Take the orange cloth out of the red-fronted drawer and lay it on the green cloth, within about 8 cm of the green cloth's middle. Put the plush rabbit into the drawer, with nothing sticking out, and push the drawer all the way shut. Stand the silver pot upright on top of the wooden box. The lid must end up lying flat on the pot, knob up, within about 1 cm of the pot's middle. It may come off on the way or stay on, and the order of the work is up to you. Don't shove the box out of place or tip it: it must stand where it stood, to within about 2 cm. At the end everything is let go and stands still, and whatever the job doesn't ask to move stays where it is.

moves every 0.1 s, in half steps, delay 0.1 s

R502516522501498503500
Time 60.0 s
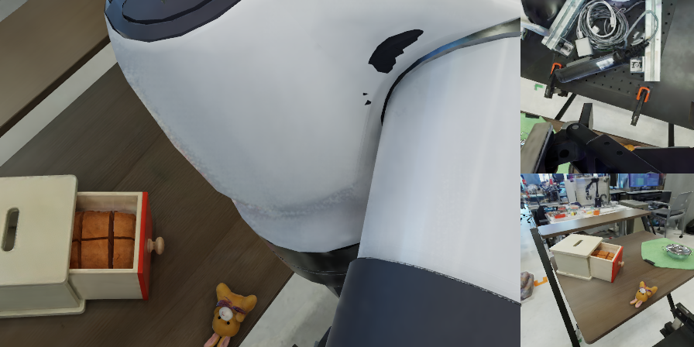C558 R529610290536593505461520410089e618518255

R502530542500496506500
R504546564501494509500
R508552581500492511500
R508556587500490511500
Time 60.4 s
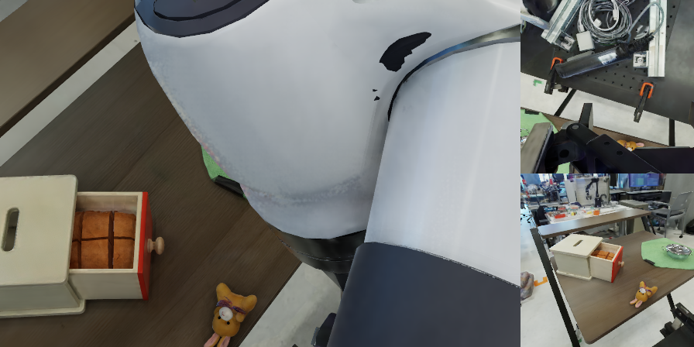C558 R529615296532594506462519410089e617518256

R508556587500490511500
R508556585500490511500
R506556585500490511500
R506556585500490511500
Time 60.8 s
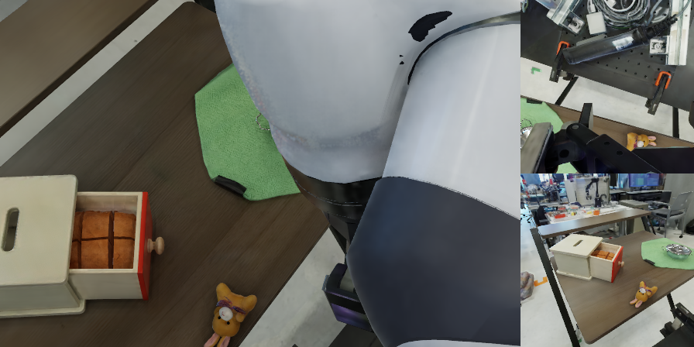C558 R530623306528596507464517408089e616517257

R506556585500490511500
R506556585500490511500
R506556585500490511500
R506556585498488510500
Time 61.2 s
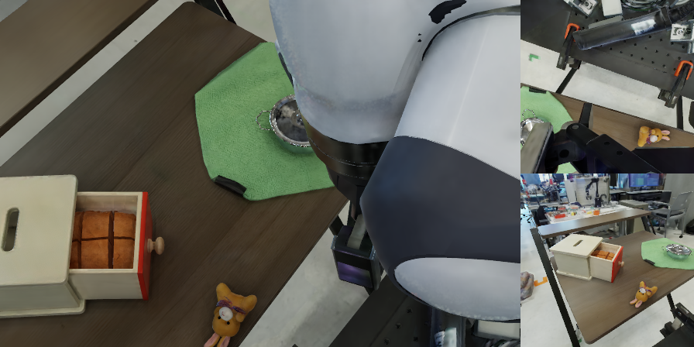C558 R531631318522597507466515407089e613516260

R506556587498488510500
R506558587498488510500
R506558587501490509500
R506558587501490509500
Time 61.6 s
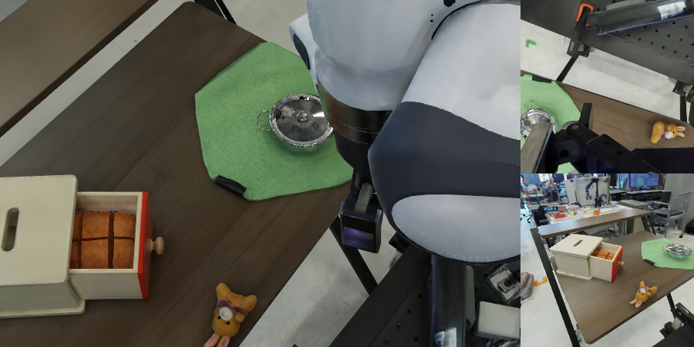C558 R532640331515599507470512405089e607515266

R506558587500490511500
R506558587498490510500
R508560587498488510500
R505558588499488508500
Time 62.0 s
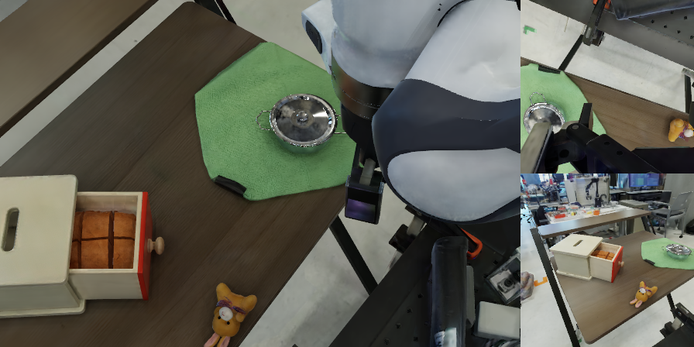C558 R532647340510599507472510405089e601515273

R502558591499488508500
R501556593499490508500
R498558594498490510500
R498558594498490510500
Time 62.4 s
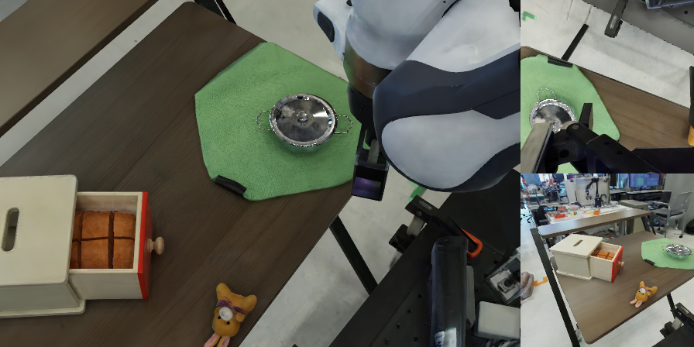C558 R534656351505600507476508403089e594516282

R496560594497490512500
R496560594498490510500
R498560594498490510500
R498560594498490510500
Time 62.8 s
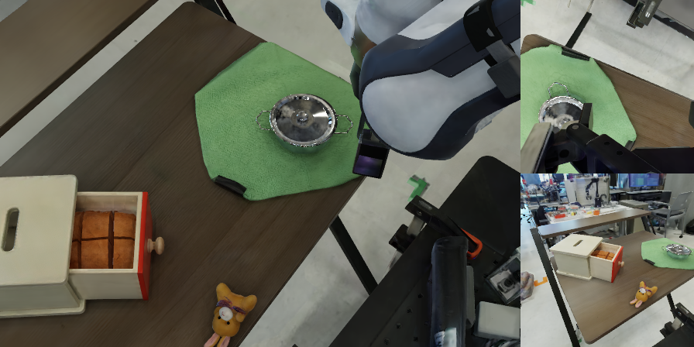C558 R535664362500600506479505402089e587519292

R498560594497490512500
R497562596497490512500
R494562593499490513500
R491546570500492511500
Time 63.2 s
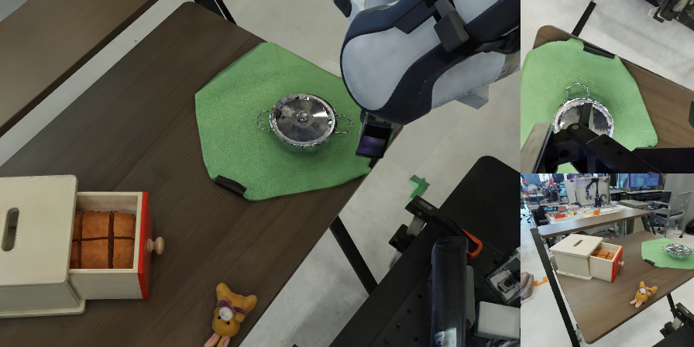C558 R536672374495600504483503402089e581524303

R490542563499492508500
R489536558499494508500
R488532556499494508500
R491526548499496508500
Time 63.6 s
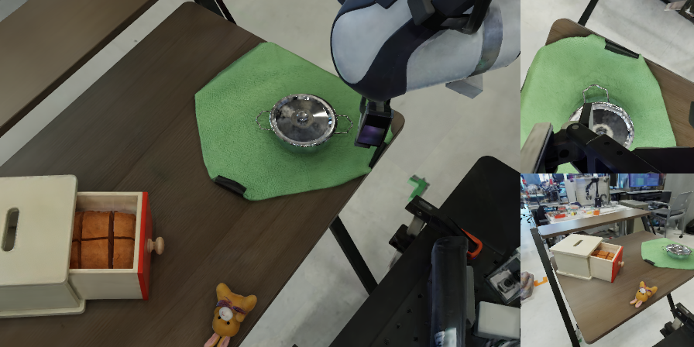C558 R536679383491600502486501401089e579529312

R492522542500496506500
R491520537501496507500
R490516535501496507500
R492514531501496507500
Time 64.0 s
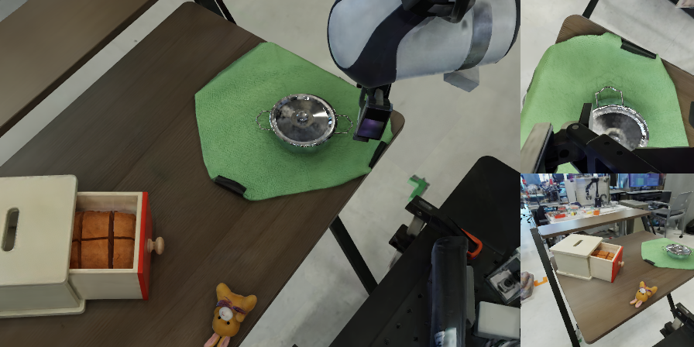C558 R536682387489599501487500401089e578533316

R492512531500496504500
R492512529
R492512529
R492510525500498504500
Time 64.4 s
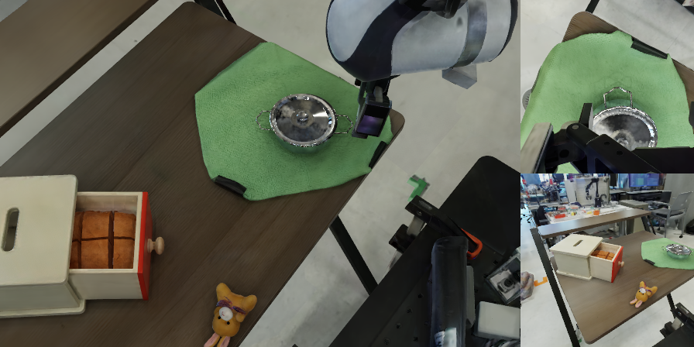C558 R536684389488599501488500401089e578534319

R494506519
R494502515
R495500513
R493498512
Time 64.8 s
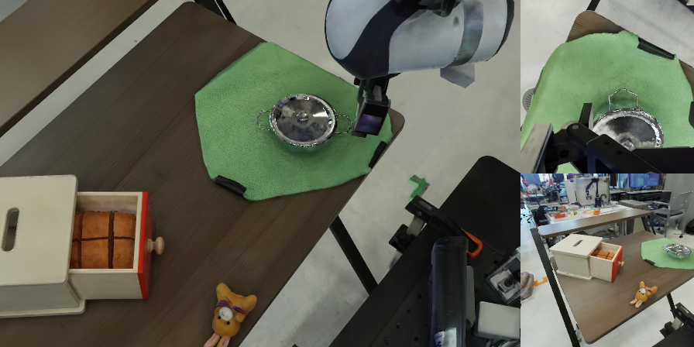C558 R536685390488599501488500401089e578536320

R494498510
R494498509
R497500507
hold
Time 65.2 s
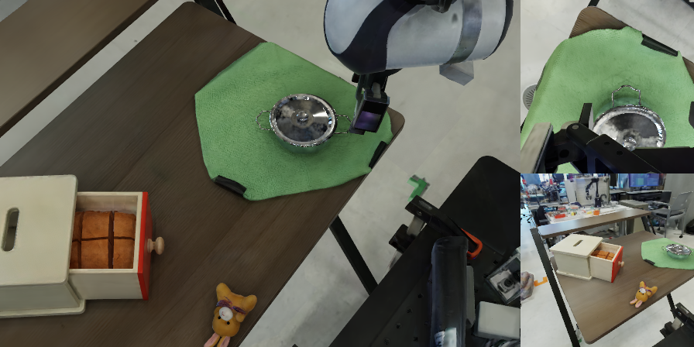C558 R536685391487599501489500401089e578536321

hold
hold
hold
hold
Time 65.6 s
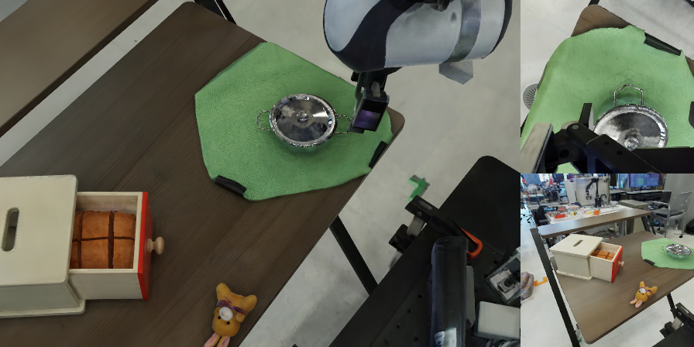C558 R535685392486599501489500401089e578536321

hold
R497520501500496500500
R491540505500492500500
R490556509500490500500
R488566514502490501500
R489562515502492501500
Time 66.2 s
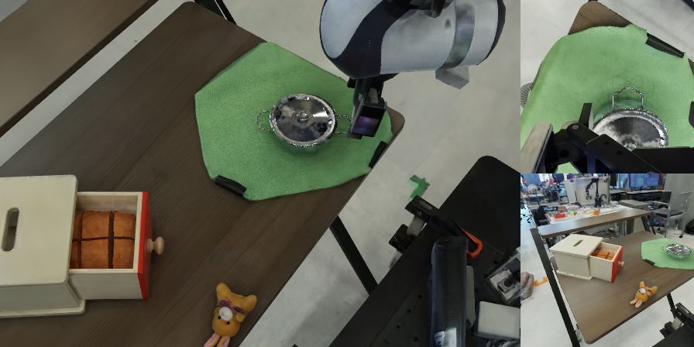C558 R535690392486599500492499400089e577539324

R490556513
R492542510
R493532508
R495518507
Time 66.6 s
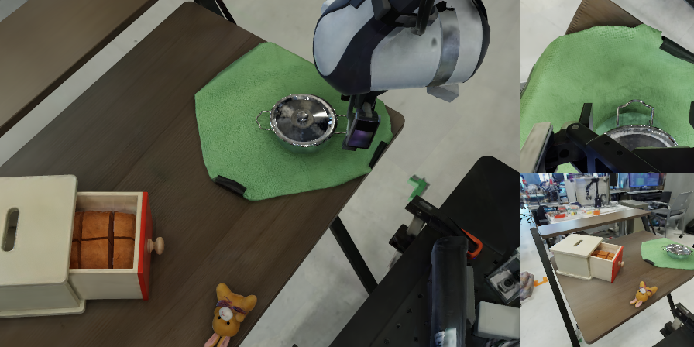C558 R533698392486599500495499400089e576544328

R497508507
R500502506502500501460
R500500506502500501460
R500500504503500499460
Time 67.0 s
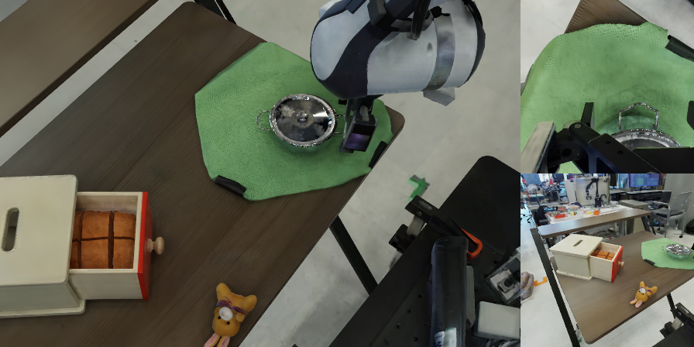C558 R533699393486599500495499400081e575546330

R501500503503498499460
R499500502501498498460
R500500500501498498460
R500500500501500498460
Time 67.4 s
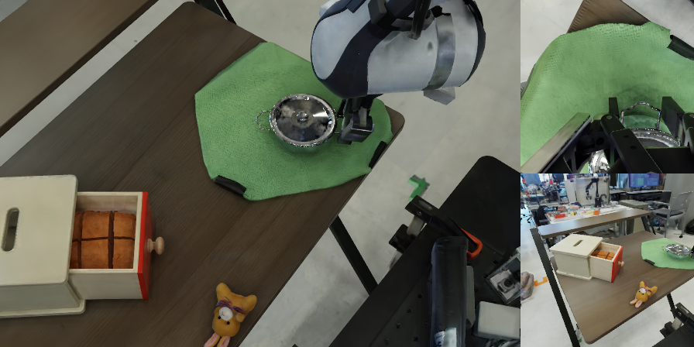C558 R533699393486599500495500400041e575546330

R500502500501500498464
R500502500501500498465
R500502500501500498465
hold
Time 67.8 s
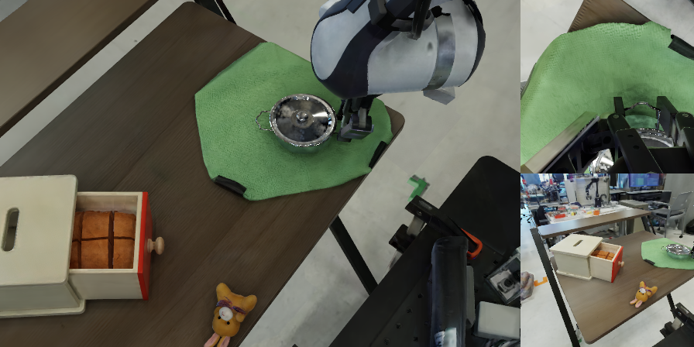C558 R533699393486599501495500400036e575546330

hold
hold
hold
R499478497
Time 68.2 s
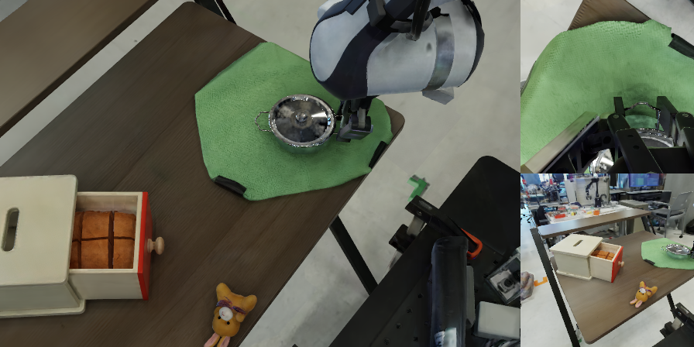C558 R533699393486599501496500400036e575546329

R494456498
R491428496
R486400492
R488386487
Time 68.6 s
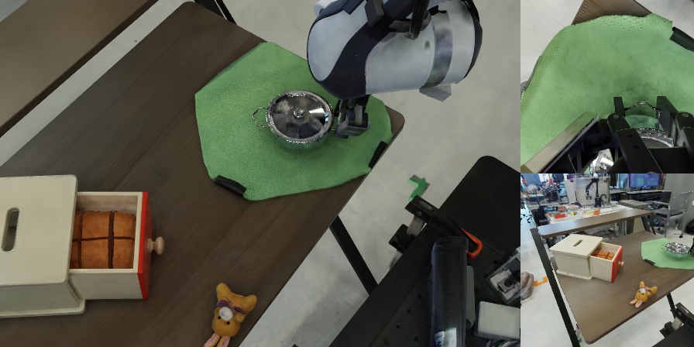C558 R531696394487599502495501400036e575544328

R490382481
R501410477
R509440473
R513466473
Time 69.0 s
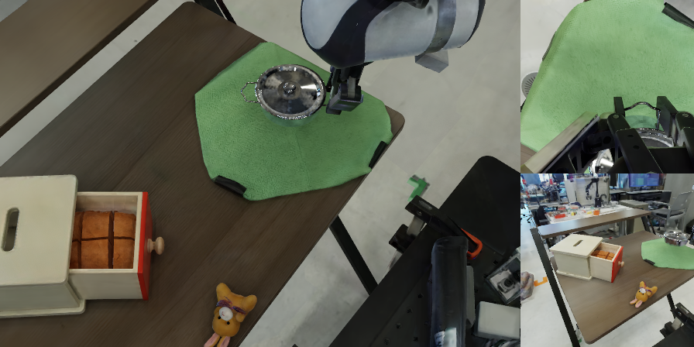C558 R528684395486599503495502400036e576538322

R514480476
R511484483
R506486490
R502488496
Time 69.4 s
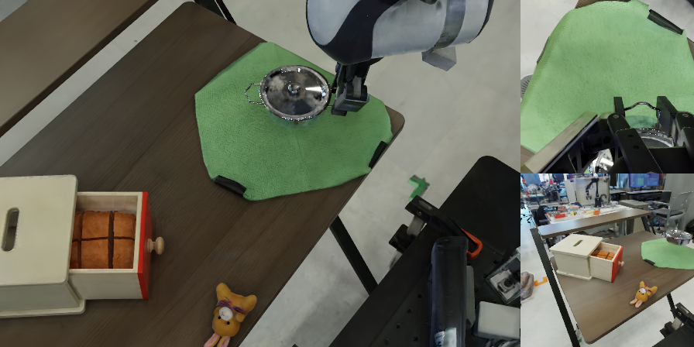C558 R529681392487599501495500400036e577535320

R500494500
hold
R498502504
R498504504
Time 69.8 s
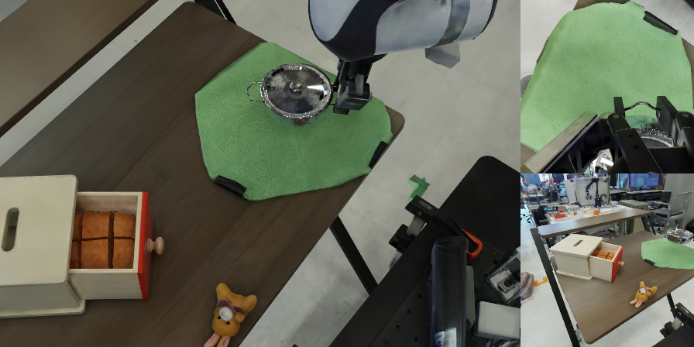C558 R530680392487599501495500400036e578534319

R498504504
R498504504
R498504504
R498504504
R498504504
R498504504
R498504504
R498504504
R498504504
R498502504
R498502504
R497500503
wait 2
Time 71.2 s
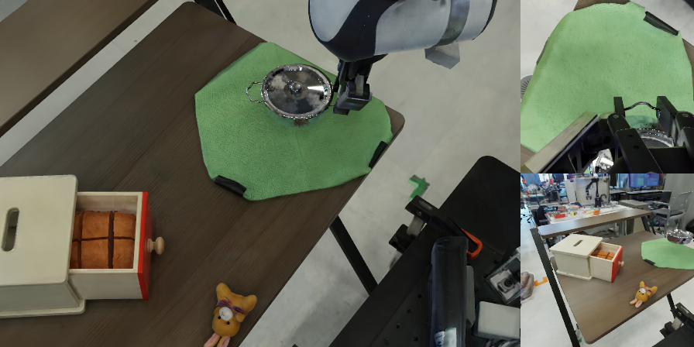C558 R530680392487599501495500400036e578535319

hold
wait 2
R477486486
R456470476499498502490
R435458463
